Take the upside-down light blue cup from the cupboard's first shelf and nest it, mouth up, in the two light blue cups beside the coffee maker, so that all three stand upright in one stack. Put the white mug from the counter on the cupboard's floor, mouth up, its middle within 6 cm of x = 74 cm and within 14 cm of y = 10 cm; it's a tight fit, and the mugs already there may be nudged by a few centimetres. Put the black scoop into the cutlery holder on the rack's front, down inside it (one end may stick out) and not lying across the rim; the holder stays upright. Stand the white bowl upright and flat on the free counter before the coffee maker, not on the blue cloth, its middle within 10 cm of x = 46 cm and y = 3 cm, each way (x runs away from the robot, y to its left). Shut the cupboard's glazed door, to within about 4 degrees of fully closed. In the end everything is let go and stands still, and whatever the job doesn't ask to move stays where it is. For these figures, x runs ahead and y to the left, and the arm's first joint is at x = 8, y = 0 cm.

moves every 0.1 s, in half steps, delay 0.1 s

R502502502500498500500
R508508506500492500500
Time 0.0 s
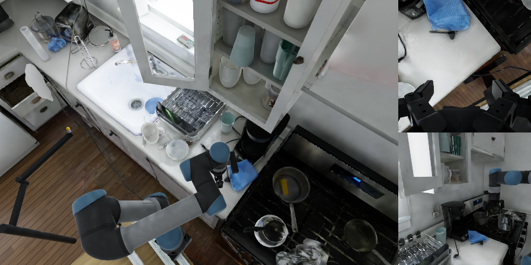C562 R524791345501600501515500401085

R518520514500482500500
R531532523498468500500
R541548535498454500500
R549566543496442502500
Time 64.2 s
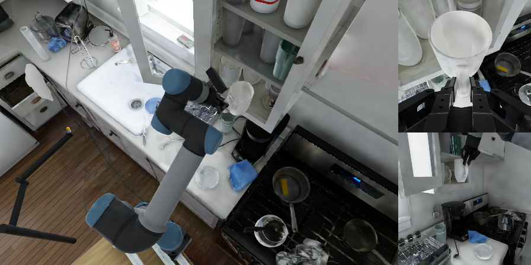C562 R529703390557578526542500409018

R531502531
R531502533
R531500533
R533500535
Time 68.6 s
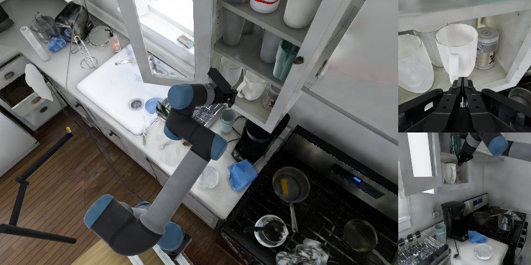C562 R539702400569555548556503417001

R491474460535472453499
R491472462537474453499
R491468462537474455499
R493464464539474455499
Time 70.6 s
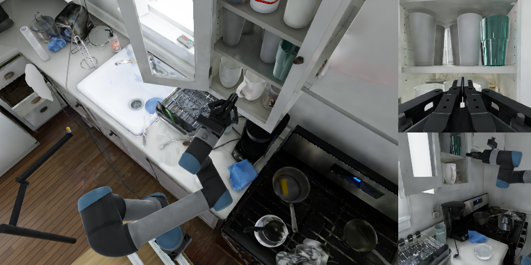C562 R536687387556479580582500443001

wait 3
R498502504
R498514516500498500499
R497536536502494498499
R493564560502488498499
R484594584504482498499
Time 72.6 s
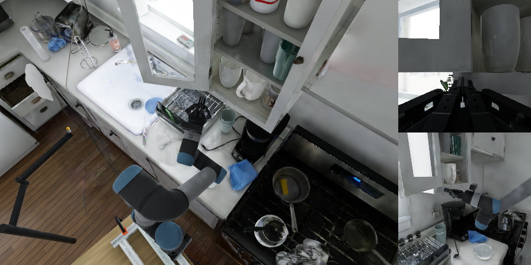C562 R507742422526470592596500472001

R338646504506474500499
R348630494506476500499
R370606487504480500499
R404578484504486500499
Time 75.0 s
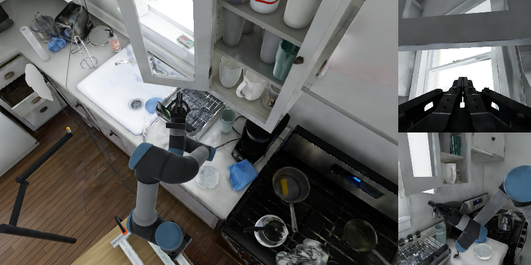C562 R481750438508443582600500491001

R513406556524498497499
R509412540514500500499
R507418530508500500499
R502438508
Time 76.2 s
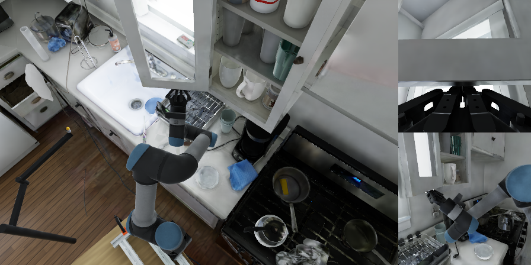C562 R482733441508434575599500490001

R497490450502508500499
R499492448502510500499
R499492452502510500499
R501492450502510500499
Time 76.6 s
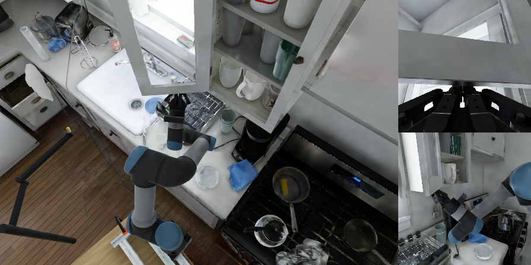C562 R482733436510434574599500487001

R503492450502510498499
R505492448502510498499
R505492452502508498499
R509492452502510500499
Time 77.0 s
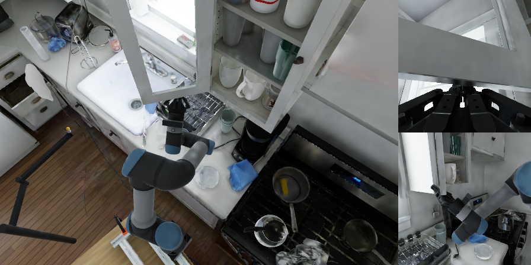C562 R482733430513434574599500483001

R511492452502510500499
R513492450502510500499
R513492454502510500499
R515492454502510498499
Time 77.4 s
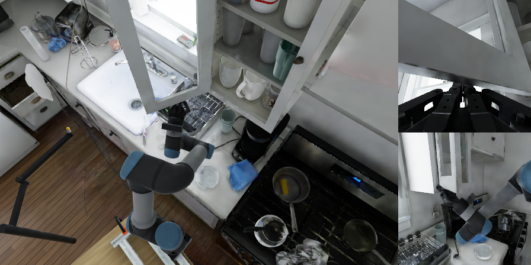C562 R483733425516434573598500479001

R517492454502510498499
R521492452502510498499
R519492456502510500499
R523492455502510500499
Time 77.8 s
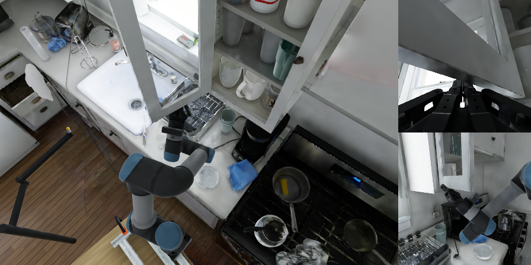C562 R485733420518434573597500476001

R525492455502510500499
R527492455502510500499
R525492457502510500499
R527492459502510498499
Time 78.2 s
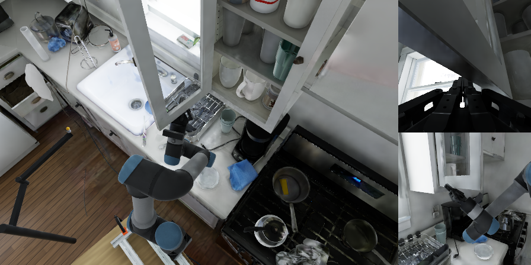C562 R487733416521434572596500472001

R529492459502510498499
R533492459502510498499
R529494463502510500499
R531494463502510500499
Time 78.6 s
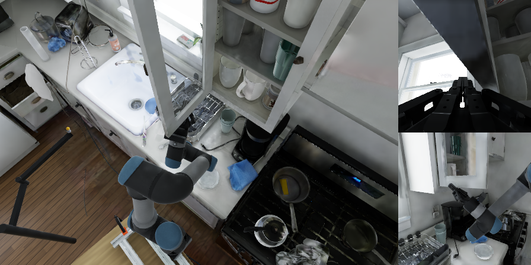C562 R491732411523434571595500469001

R533494465502510500499
R537494465502510500499
R535494469502510500499
R537494469500510498499
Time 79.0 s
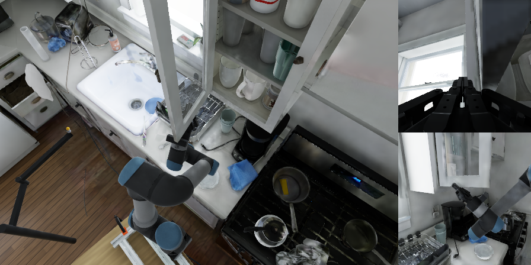C562 R495732408526434570594500465001

R539494471500510498499
R541494471500510498499
R539494475502508500499
R539494477502510500499
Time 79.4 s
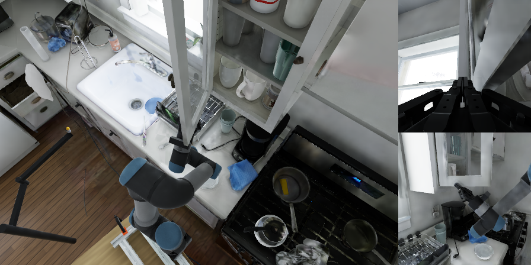C562 R499732404529434569592500462001

R542494479502510500499
R544494479502510500499
R542494481502510500499
R544496483500510500499
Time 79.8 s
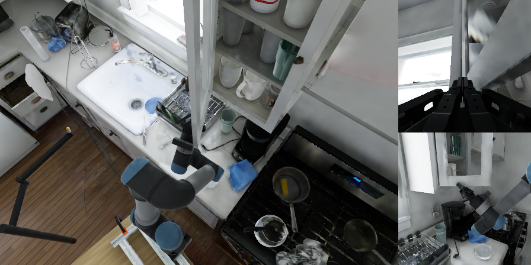C562 R504732402531434568591500458001

R546496485500510500499
R548496485500510498499
R544496487500508498499
R546494489502510498499
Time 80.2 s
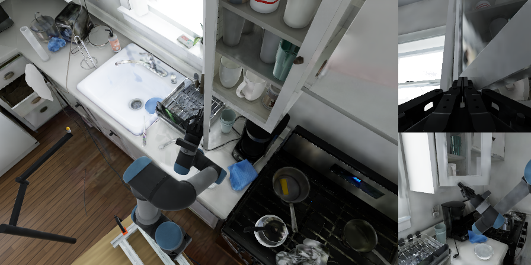C562 R509732401534434567589500455001

R546494493502510500499
R550494495502510500499
R546496497502510500499
R548496499500510500499
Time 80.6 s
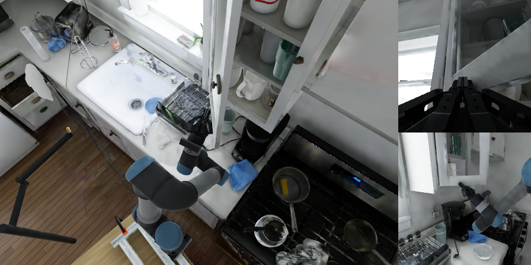C562 R514732400536433565588500452001

R550496501500510500499
R552496503500510500499
R548496503500510500499
R548496505500510500499
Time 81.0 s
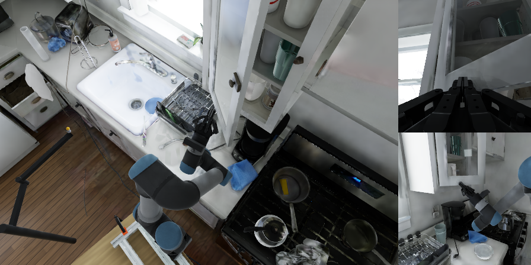C562 R519732400538434564586500449001

R548496507502510500499
R546496509502510500499
R546496511502510500499
R546498513500510500499
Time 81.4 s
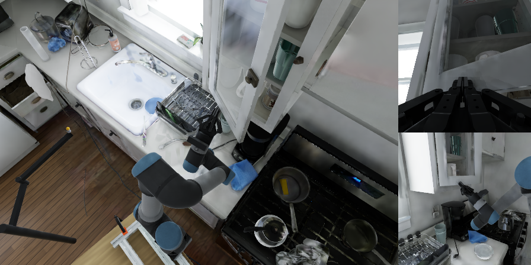C562 R524732401541434563584500446001

R544498513500510500499
R542498513500510498499
R540498513500510498499
R538496513500510498499
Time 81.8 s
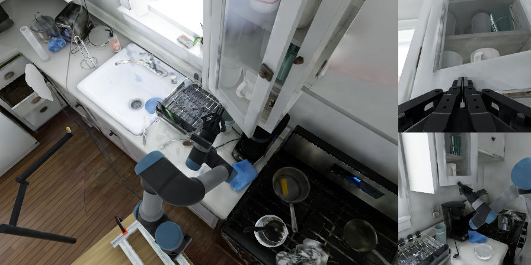C562 R529732403543434561582500443001

R536496513500510500499
R534496513500510500499
R532496513502508500499
R530496513502508500499
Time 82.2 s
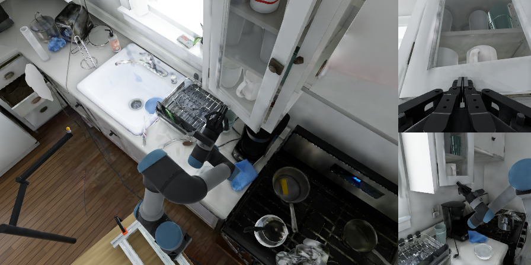C562 R533732404545433560580500440001

R526496511502506500499
R522496509
R518498510500506500499
R516498508
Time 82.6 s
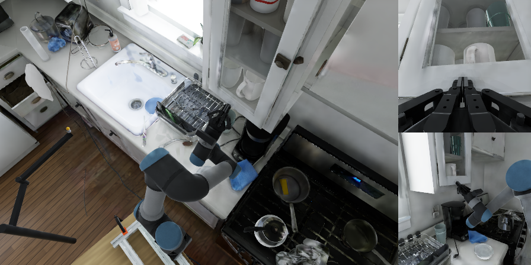C562 R536732406546433558579500438001

R516498508
R516498508500506500499
R512496508
R510496506
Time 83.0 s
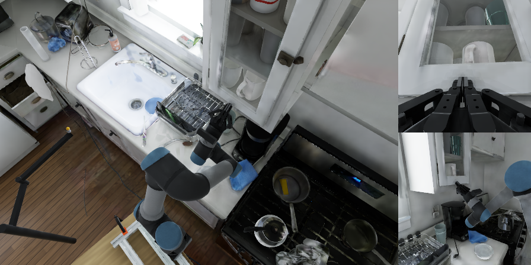C562 R537732407547433558578500437001

R498488492
R488480480
R473458463500500500540
R461440449500500500540
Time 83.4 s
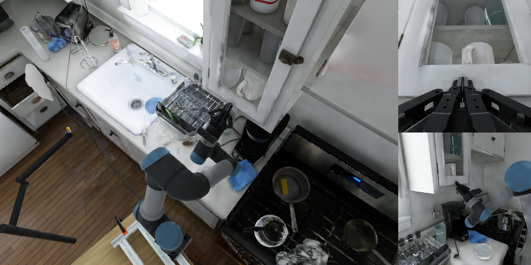C562 R537731406548434557577500436001

R453424441500500500540
R448414435500500500540
R455422443502500498540
R463434453502500498540
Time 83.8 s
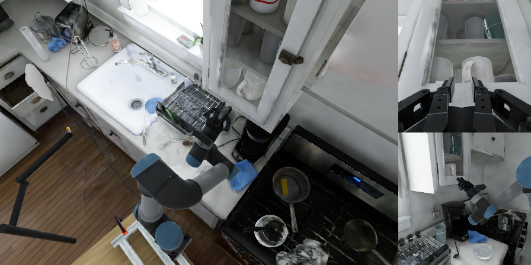C562 R532724400548434558577500436033

R475454469502502498540
R486470480500502500540
R494482488500502500536
R498490492500500500524
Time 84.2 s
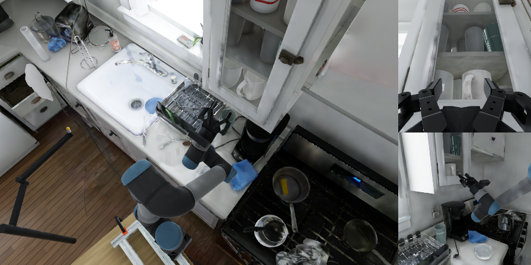C562 R529718396548433557577500436068

R498494494500500500509
R500496496
R500496496
hold
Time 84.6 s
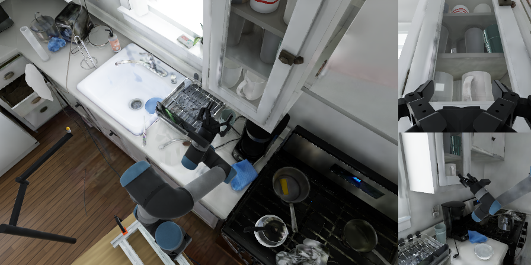C562 R528717395548433557577500436084

hold
hold
hold
hold
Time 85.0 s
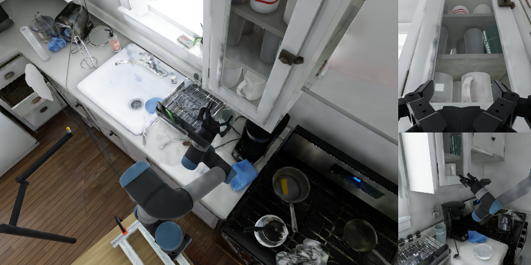C562 R529716395548433557577500436084

hold
hold
hold
hold
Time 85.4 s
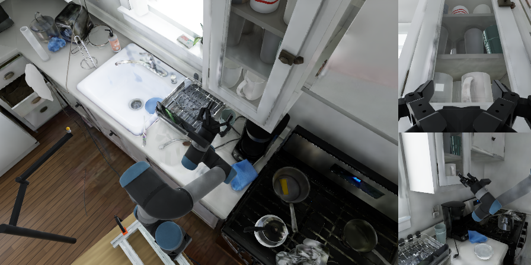C562 R529716395548433557577500436084

hold
hold
hold
hold
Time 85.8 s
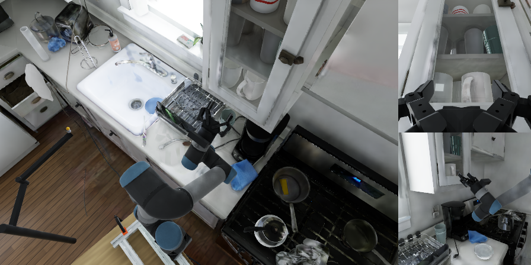C562 R529716395548433557577500436084

hold
hold
hold
hold
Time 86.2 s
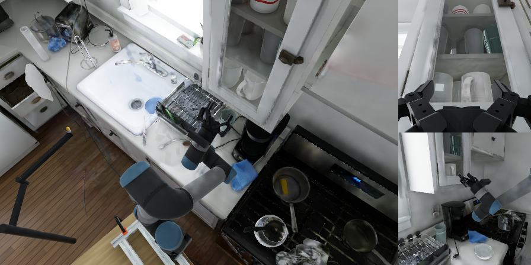C562 R529717395548433557577500436084

done
